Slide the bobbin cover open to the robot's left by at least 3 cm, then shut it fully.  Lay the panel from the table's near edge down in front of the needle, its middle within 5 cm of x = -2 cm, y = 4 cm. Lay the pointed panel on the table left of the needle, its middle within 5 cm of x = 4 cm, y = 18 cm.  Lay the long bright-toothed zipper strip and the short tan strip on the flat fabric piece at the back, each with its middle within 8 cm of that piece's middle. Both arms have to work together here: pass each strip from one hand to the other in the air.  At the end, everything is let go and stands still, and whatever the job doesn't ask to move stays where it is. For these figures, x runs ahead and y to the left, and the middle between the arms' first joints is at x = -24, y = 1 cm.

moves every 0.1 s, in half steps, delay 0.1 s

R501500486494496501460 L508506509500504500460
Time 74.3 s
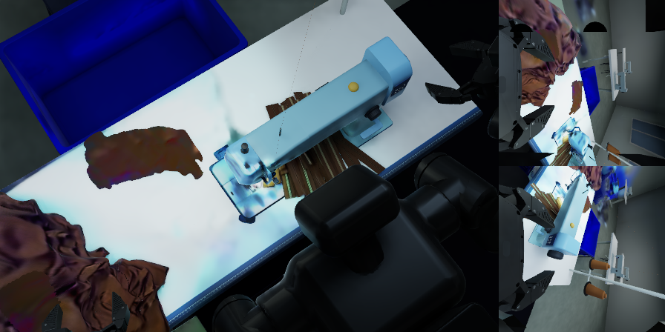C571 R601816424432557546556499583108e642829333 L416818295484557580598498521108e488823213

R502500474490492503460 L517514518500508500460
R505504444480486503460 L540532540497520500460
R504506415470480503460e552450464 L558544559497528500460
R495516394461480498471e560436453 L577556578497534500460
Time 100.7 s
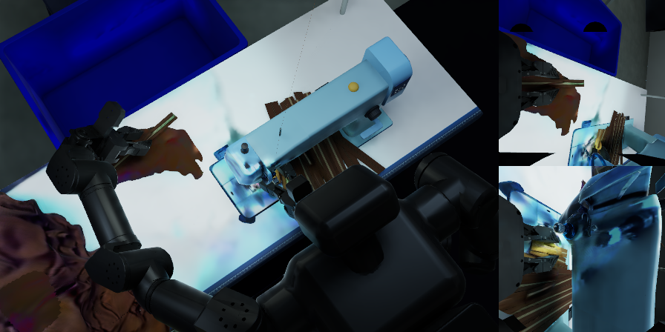C571 R509878385447545572581501559035e627837324 L430876403541582540570500428038e445810306

R518484479501478498490 L500500500500500500512
R530470467503470500490 L498490496
R538454459502464501490 L498478493
R549442444502462501490 L501452478505502496500
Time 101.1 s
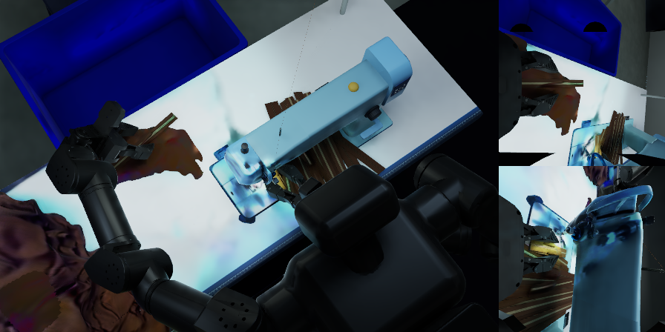C571 R514876378436546561569500573035e639831330 L429875403541582540570500428058e445810305

R553432437502464501490 L508432469509506492500
R544430428500466503490 L523424450514510485500
R535428424500466503490 L540422437519512482500
R506440429502460501490e538432556 L549432424520514477500
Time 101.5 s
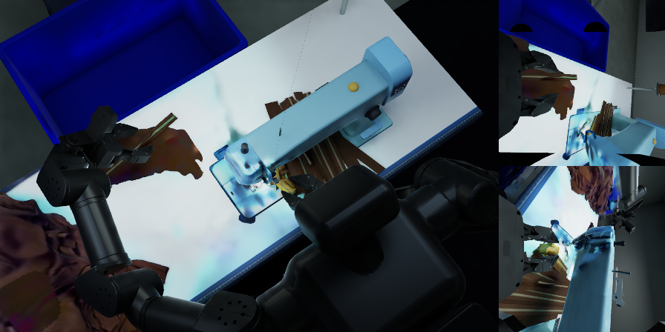C571 R523865365422546543548500588035e656815342 L433861395549575544566500425058e441813293

R478450436502454501490e515458556 L559438422521516476500
R462456451502454504490 L563448420520516473500
R454458458502454504490 L563454417520516473500
R446458465504454505490 L567464415519516472500
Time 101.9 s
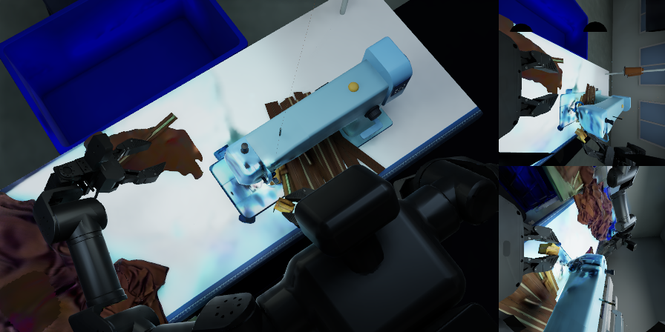C571 R520858350413547514517502599035e659807353 L445848380567557548558501418058e440818275

R440452467504454505490 L568468413517518470500
R432434474504456505490 L570476410516518469500
R422414481504458508490 L567480411514516471500
R425400493506468509490 L571486409514514471500
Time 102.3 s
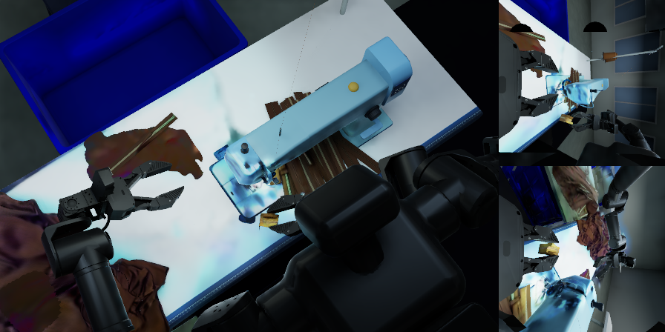C571 R509851341414548483483504599035e650814362 L459841363583535544547501412058e444823261

R431398505506478509490 L571488409513514470500
R446406509506486509490 L568494413512516471500
R456420515506494509490 L562496421510514473500e525504446
R472442511504498508490 L551496436507510478500e516496455
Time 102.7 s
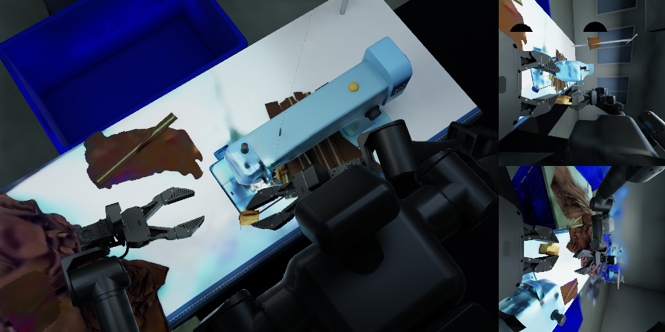C571 R499837340417548471468503595035e632826369 L472838346592512538538501407058e451827248

R478458509504500508490 L542502447503508482500
R489476504 L529500464503506490500
R494484501 L517500478502504494500
R497488500e498492513 L507498488e492490494
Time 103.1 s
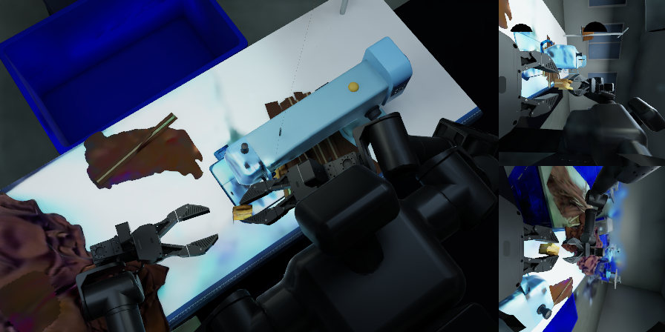C571 R496832341416546471468501595035e625829371 L480838337594501533533500406058e454827242

R497488500e498492513 L504500495e490488497
R499492502
R497492500
R498494499
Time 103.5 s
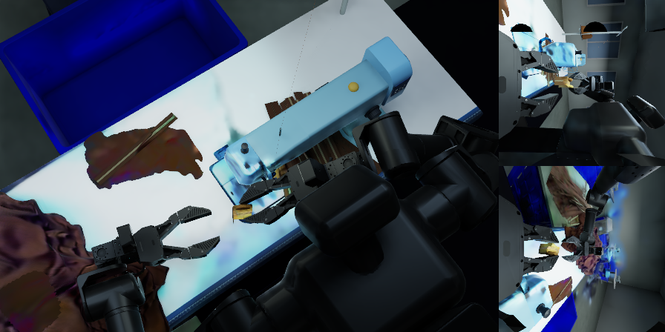C571 R496831341416546471468501595035e625829372 L481838336595500533533500405058e453826241

R498496499
hold
hold
hold
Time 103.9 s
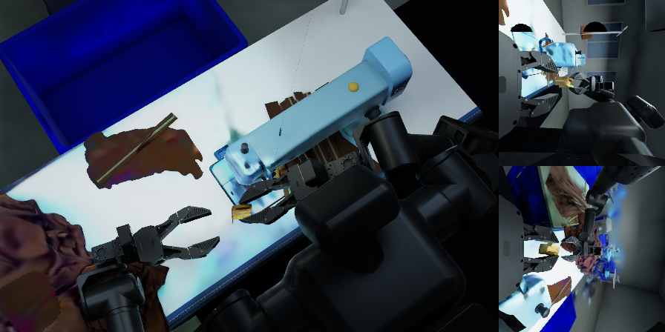C571 R496831341415545471468500595035e625829372 L481838336595500533533500405058e453826242

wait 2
L508502509500508500500
L516504515500514500500
L541506526501522498500
L556510532501526498500
L549504524500518500500e489504544
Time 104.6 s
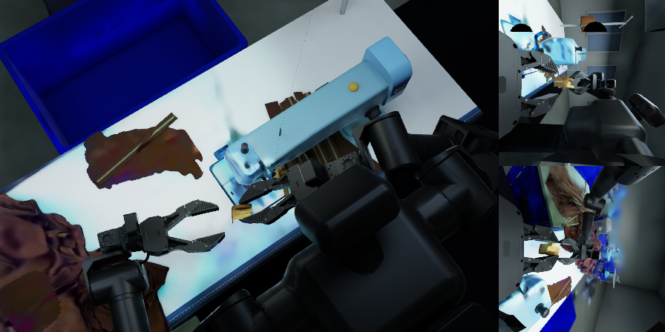C571 R496830341415545471468500595035e625829372 L486839340598500522522500402058e452829248

L532500514500506500500e481488516
L514502501
L508502499
hold
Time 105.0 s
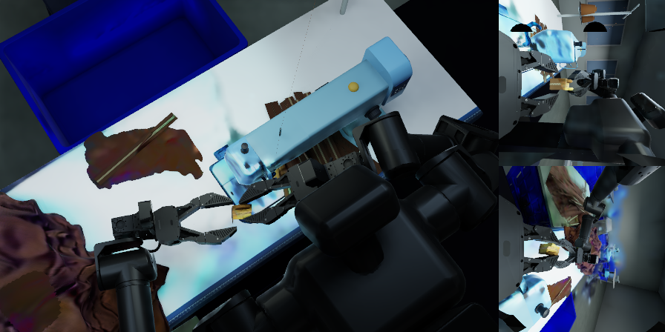C571 R496830341415545471468500595035e625829372 L491840342599500517517500401058e451829253

hold
hold
L501498498500500500464
L501498498500500500464
L501500498500500500472
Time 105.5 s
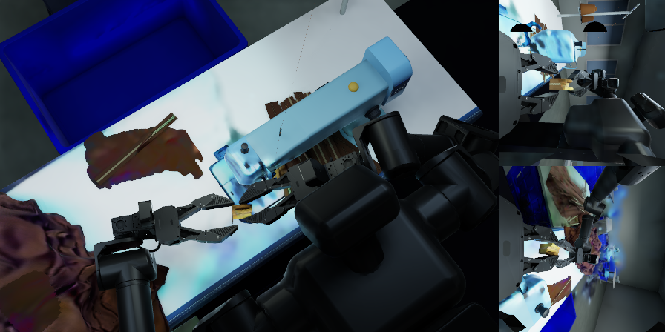C571 R496830341415545471468500595035e625829372 L492840342599500517517500401042e451829253

L500500500500500500489
L500500500500500500491
L500500500500500500491
L500500500500500500491
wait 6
R498502499500500500508 L497502500500500507490
R498506499 L496502499498500513490
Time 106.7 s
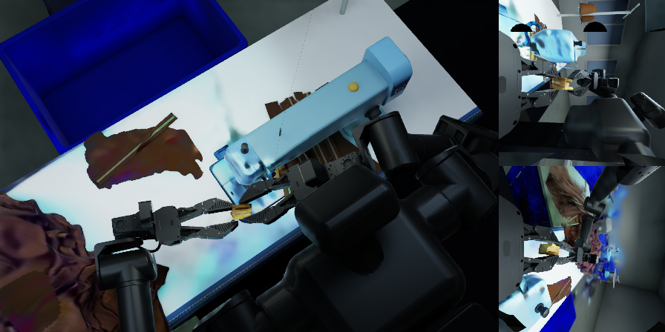C571 R496831341415545472468500595035e626828372 L492840342599500517517500401032e450828253

R494516498499500502500 L487504498494500531490
R491524496498500503500 L482506497494500545490
R489534492496500505500e529482502 L478502493492502557490e440420480
R490542490e527484500 L479500492492502561490e442414481
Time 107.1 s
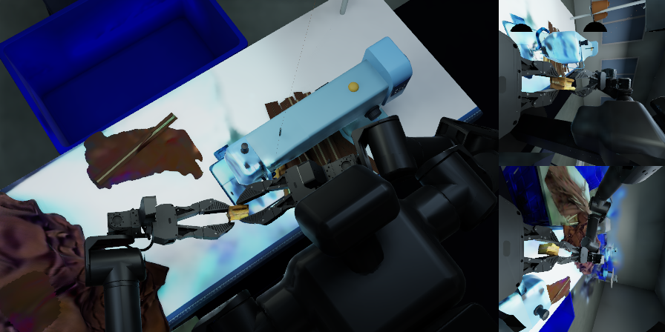C571 R494832341414543472468499595035e627828372 L489842342596521517517499402031e445822251

R492548487496498502500 L480498490492504564490
R491544486495498504500 L482498491492504564490
R491544488495500504500 L483496492492502564490
R491544488498500503500 L483492492492502564490
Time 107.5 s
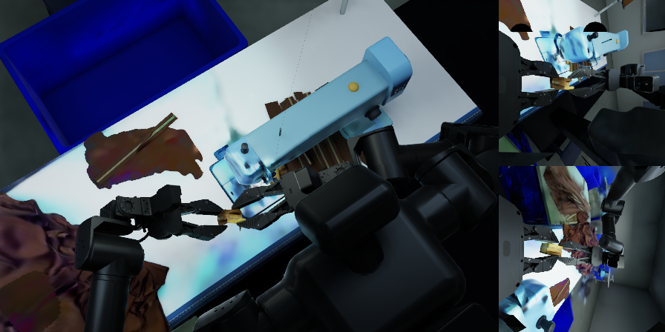C571 R491839340412538471468499595035e632826371 L483844340573567512517499401031e434806249

R491546488498500503500 L486490492492504564490
R491548488496500502500 L488488493492504564490
R489540494 L496490492492504557490
R491534496498500503500 L500490493493504550490
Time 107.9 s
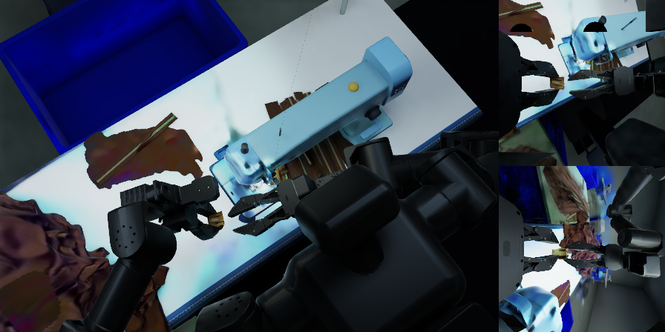C571 R489847337411535470468500595032e633827368 L478843339535593506518500402031e430801256

R500500500500500500500 L500500500500500500490
R500500500500500500500 L500500500500500500490
R495490504 L479500502499492512490
R498506503 L510496497498504506490
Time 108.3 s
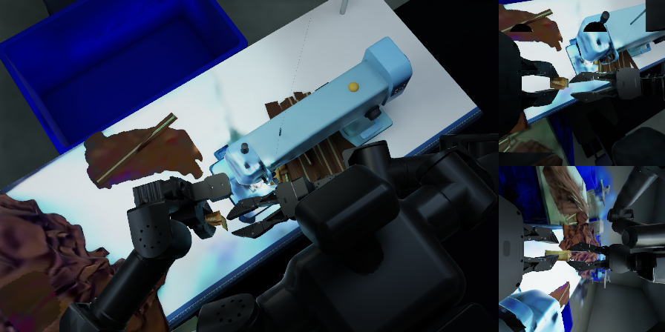C571 R488848337411533469467500594032e633827367 L477842339523597505519501402031e429800262

R499504502
hold
R500504503
hold
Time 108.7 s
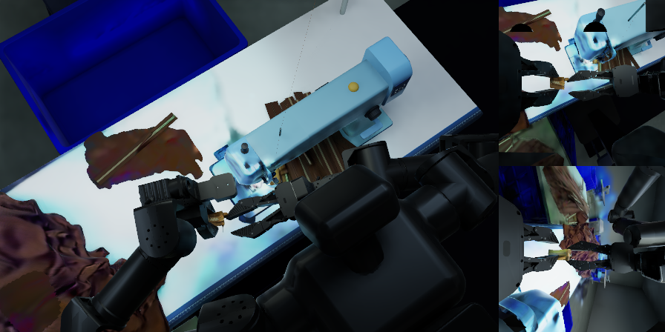C571 R488848337411533469467500594032e633827367 L478842339522597504518500402031e429799264

hold
hold
hold
hold
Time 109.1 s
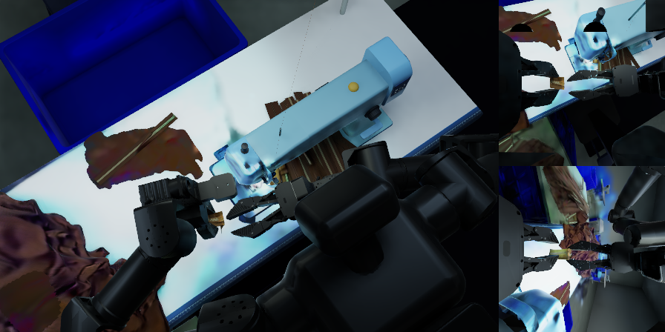C571 R488848337411533469467500594032e633827367 L478842338522597504518500402031e429799264

hold
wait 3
R508500503500500500522 L492502501
R515500506500500500522 L483502502500500503490
R538500516501502498518 L465504514498496509490
